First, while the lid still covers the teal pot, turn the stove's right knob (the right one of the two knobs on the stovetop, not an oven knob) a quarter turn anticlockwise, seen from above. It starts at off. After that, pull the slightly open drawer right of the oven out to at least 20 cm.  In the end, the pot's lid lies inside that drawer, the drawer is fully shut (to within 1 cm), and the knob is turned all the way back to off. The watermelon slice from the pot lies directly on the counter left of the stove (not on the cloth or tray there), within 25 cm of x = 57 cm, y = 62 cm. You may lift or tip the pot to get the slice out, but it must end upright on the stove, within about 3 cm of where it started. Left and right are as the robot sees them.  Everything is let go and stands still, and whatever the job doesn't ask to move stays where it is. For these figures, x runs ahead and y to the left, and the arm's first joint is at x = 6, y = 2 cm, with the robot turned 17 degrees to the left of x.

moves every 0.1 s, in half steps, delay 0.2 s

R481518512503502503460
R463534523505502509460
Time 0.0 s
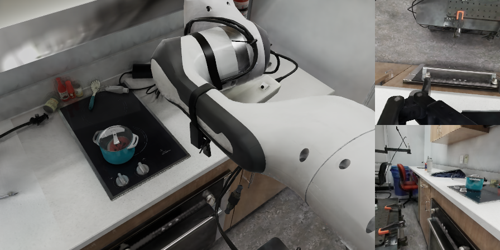C548 R525648361514598486423502436088e555584258

R446550535508504512460
R436558539508506514460
R433562540510506514460
R431560541510506514470
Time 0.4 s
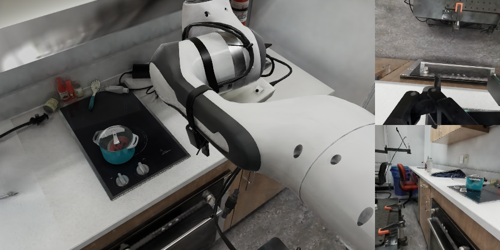C548 R521652364511599488423501436058e554583260

R430558539511506516481
R432558539511506516491
R432556539511506516500
R432556539509506516500
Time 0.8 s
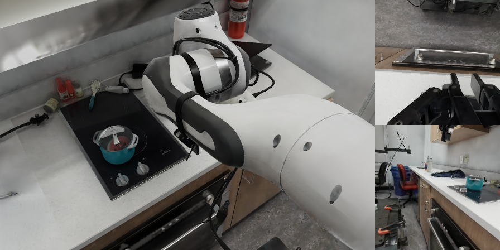C548 R513660369505600492422499437023e552582263

R432556539509508516500
R433558540509508516500
R433558540511508516500
R433558540511506516500
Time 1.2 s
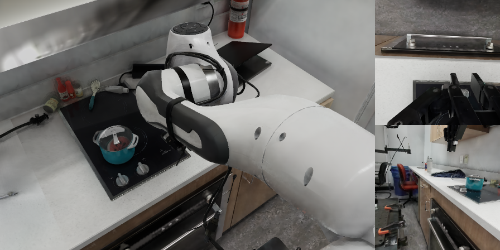C548 R503669375497600496421496439024e550582268

R433556540511506516500
R433556540511506516500
R433556542509506516500
R435556542509506516500
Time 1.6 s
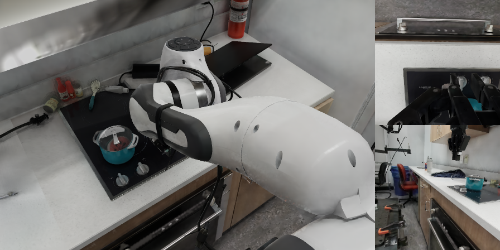C548 R493679381489599502420492440024e546582274

R453540530507504510500
R458536529507502510500
R460530528507502510500
R460528526507502510500
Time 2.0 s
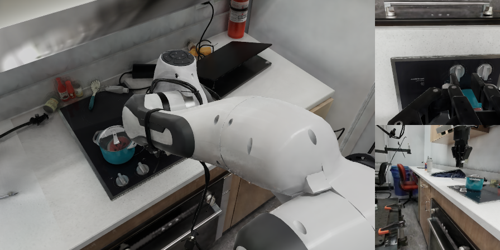C548 R485686386483598506419490442024e542582279

R469522522507500508500
R472520519506498507500
R474516518506498507500
R475514516506498507500
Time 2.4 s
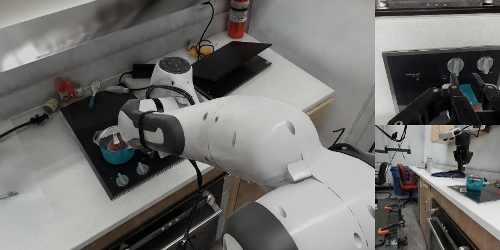C548 R480691389480598508418488444024e539582284

R477514515506498507500
R479512514506498507500
R479512514504498507500
R479512514504498505500
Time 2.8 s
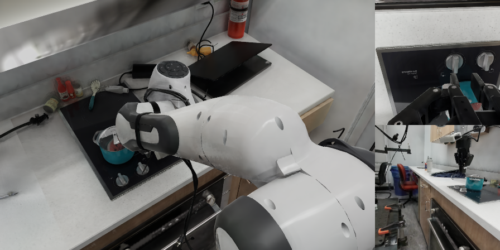C548 R478693391478597510418487444024e538583286

R483508513506498505500
R484504511505498503500
R488500510
R490498507
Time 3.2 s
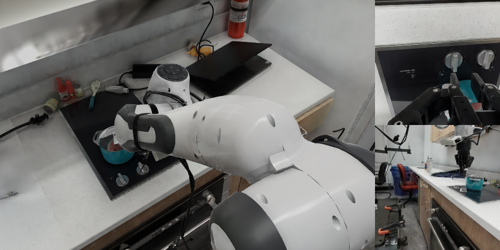C548 R476695392476597510418486445024e537583287

R492498509
R492498509
R493498506
R495500504
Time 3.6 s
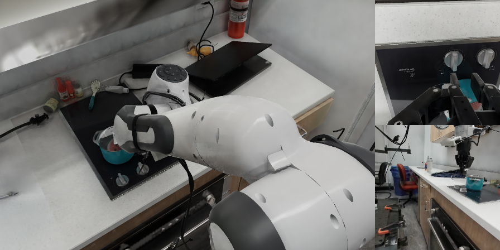C548 R476695392476597511418486445024e536583287

R497500503
hold
hold
hold
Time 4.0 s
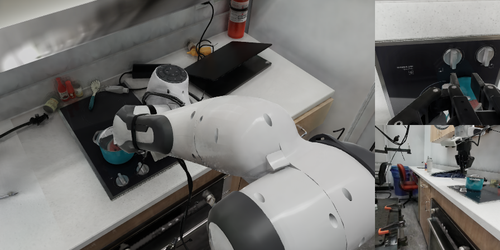C548 R475695393475596512419486444024e536583288

hold
R493528506
R486556510
R479582514
R479592514
R483576513
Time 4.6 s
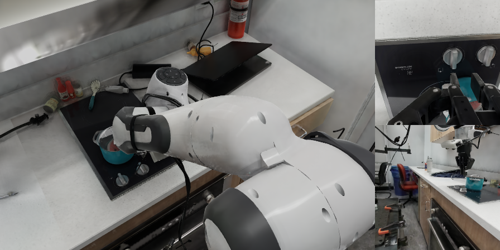C548 R473698394475596512419486444024e534584290

R485562513
R487546512
R486538510
R488528508
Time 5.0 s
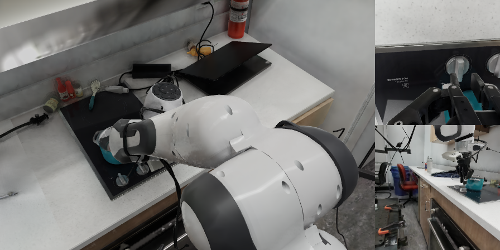C548 R471710395475596512418486444024e529586296

R489524505
R491520505
R493520504
R493518504
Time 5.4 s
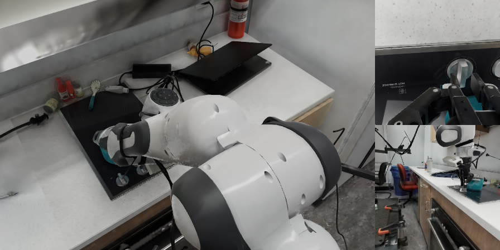C548 R470715396476596512418486444024e525588300

R493518504
R493518504
R495514504
R497508503
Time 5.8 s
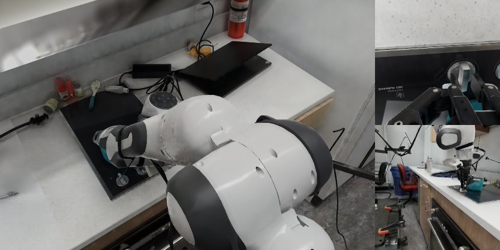C548 R469718396475596512419486444024e524589302

R497504503
R498500501
hold
hold
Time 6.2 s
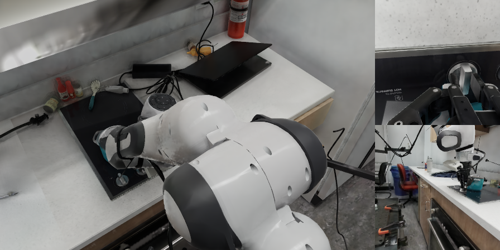C548 R469720397476596512419486444024e523590303

hold
hold
hold
hold
hold
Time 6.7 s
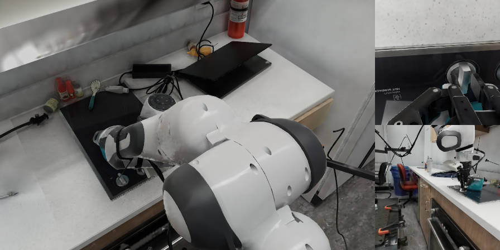C548 R468720397475596512419486444024e523590303

R502498499500502500476
R499498498500502500476
R499498498500502500480
R504498501500502500489
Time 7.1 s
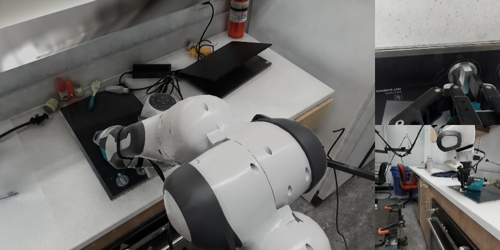C548 R468720397475596512419486444016e523590303

R504498501511456495489
R504500501524412489489
R504500501533376484490
R504500501537358483490
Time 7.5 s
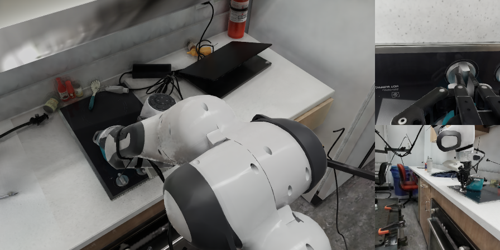C548 R468720397475596512421487440011e523590303

R504500501540350480490
R504500501540350480490
R504500501531388485490
R504500501531386485490
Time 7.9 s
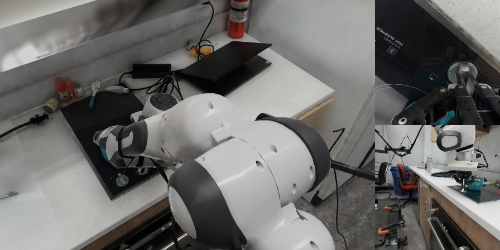C548 R468720397474596511482507402011e525590304

R504500501534374482490
R504500501527404486490
R505500503518442491490
R505500503509472495490
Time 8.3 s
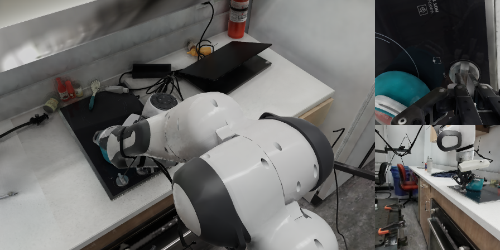C548 R468720397474596511541521411012e526590304

R505500503505484496490
R505500503505490496490
R505500503503494497490
R505500503
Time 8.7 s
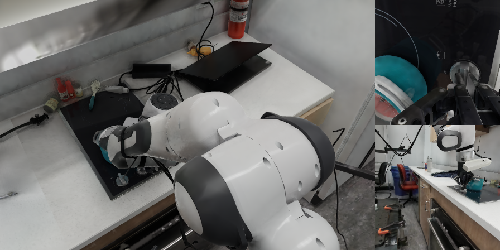C548 R468720397474596511555524420012e526590305

R505500503
R505500503
R505500503
R504500501
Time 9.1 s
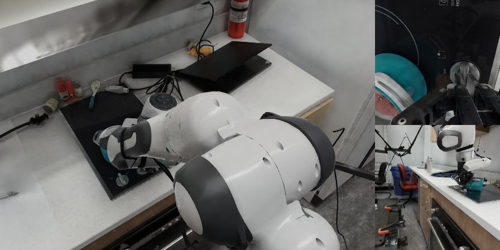C548 R468720397474596511557524422012e526590305

R504500501
R504500501
R526462495500504500514
R544424487498508501510
R569410488495520504510
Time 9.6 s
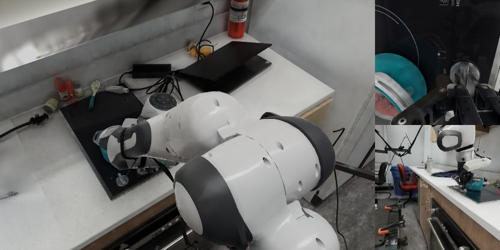C548 R468720397475596511558524422012e527590304

R584408480490530507500
R578426467484534509500
R571444465480538510500
R565454466479540512500
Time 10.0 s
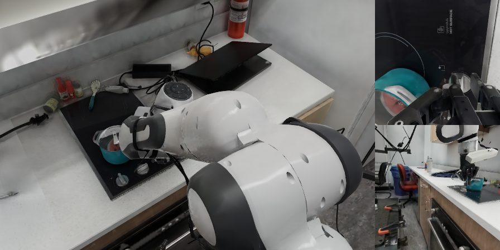C548 R477711401475596515552527419022e531587299

R564462475477546515500
R566464483476550517500
R564466490474552518500
R559470495475554520500
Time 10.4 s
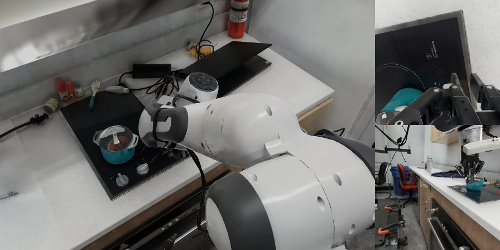C548 R491703401474595516535524409022e536584292

R552474501475554520500
R546476509475554520500
R542478515475554522500
R540478522475554522500
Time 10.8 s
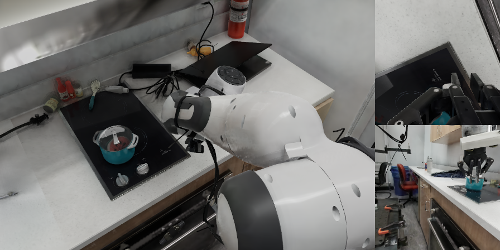C548 R508700404473595516504518402022e540583289

R539480526475554522500
R539482528475556522500
R539484532475556522500
R537488535475554522500
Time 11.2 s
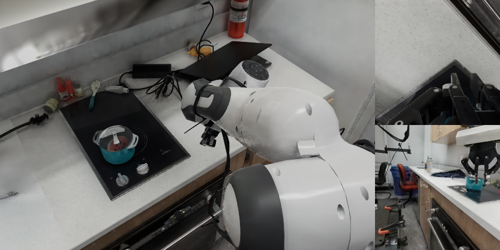C548 R518698407471594518479512403022e541583290

R538488537476554524500
R538490539476554524500
R541490540476554524500
R541492540476554524500
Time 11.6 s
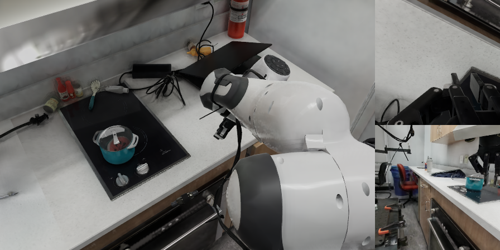C548 R531696413469593520449502414022e543584293

R541494542476554524500
R542496544478554523500
R544498543478552523500
R544500545478552523500
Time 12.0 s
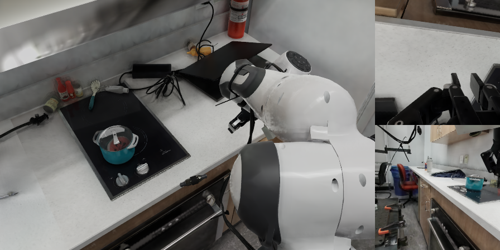C548 R544695418469592523427492432022e545585297

R547502547478552525500
R549504548478552525500
R549508548478552525500
R549510548478552523500
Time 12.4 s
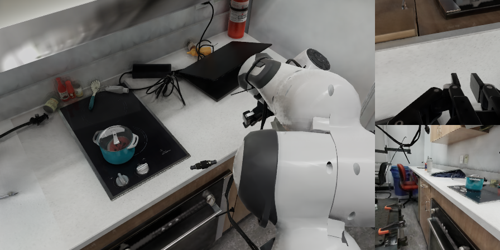C548 R557696423469592525412482456022e547587302

R549512548480550523500
R548514551480548523500
R548516551482548524500
R548516551482546524500
